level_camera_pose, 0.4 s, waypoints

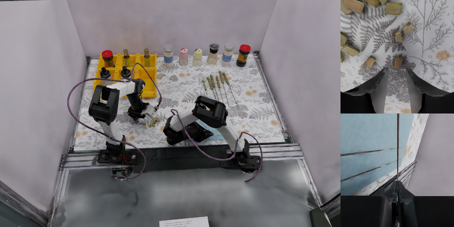R 205 1109 719, 74 43 51, 35 -90 25, 1. L -176 1114 823, 22 97 -12, -43 -1 -90, 28. Camera 1155, 0 79 61, 100 0 0
R551777430574543551535410525001 L456778456522597488457499410028

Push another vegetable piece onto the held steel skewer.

R551777430575543551535410525000 L455779455522597488455499411028
